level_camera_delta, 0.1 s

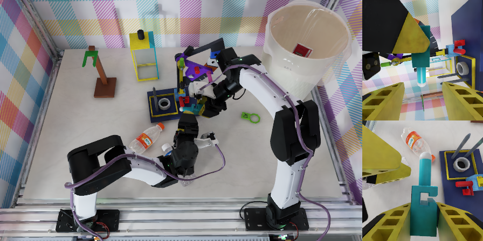R 59 791 502, -61 78 -11, -13 3 99, 29. L 7 784 463, 3 5 100, -16 99 -5, 50. Camera 948, -1 87 50, 100 1 0

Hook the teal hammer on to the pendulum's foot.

R500500500500500500471 L503498514501503499501
